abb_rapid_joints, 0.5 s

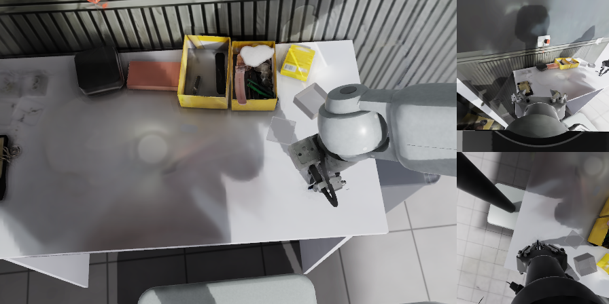R joints 62 48 -115 116 40 -32 -46, 376 -189 23, 0 0 -100, 95 32 0, 14. L joints 133 -48 -112 -122 -52 35 49, 297 449 200, 75 -32 -58, -38 -93 2, 89. Camera 112 4 915, 36 -3 -93, -9 -100 0
T_ROB_R: MoveAbsJ [62.5,47.9,-114.9,115.9,39.6,-31.9,-46.1], vmax, fine, tool0;
T_ROB_R: g_MoveTo 13.8;
T_ROB_L: MoveAbsJ [133.5,-48.0,-112.0,-122.5,-52.2,35.4,49.0], vmax, fine, tool0;
T_ROB_L: g_MoveTo 89.4;

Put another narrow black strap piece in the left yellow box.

T_ROB_R: MoveAbsJ [63.6,51.3,-118.3,115.6,43.1,-30.2,-42.3], vmax, fine, tool0;
T_ROB_R: g_MoveTo 12.7;
